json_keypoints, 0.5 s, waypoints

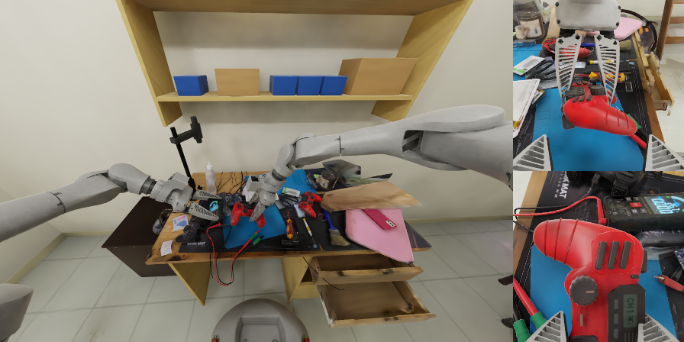R 493 46 102, 1 44 -90, 98 16 9, 65. L 462 190 168, 8 -83 -55, -100 -8 -2, 89. Base. Camera 59 25 647, 81 -1 -58, 0 -100 0
{"right": {"points": [492.0, -6.2, 209.6, 451.5, 39.4, 97.9, 535.2, 52.9, 105.4]}, "left": {"points": [453.1, 289.6, 233.7, 408.0, 185.4, 166.8, 516.4, 193.9, 169.0]}, "base": [0.0, 0.0, 0.000]}

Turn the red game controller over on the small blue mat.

{"right": {"points": [461.6, -60.8, 191.1, 432.9, 34.0, 113.7, 507.2, 33.4, 121.5]}, "left": {"points": [448.1, 282.2, 230.1, 404.9, 173.1, 169.5, 514.6, 183.5, 172.8]}}
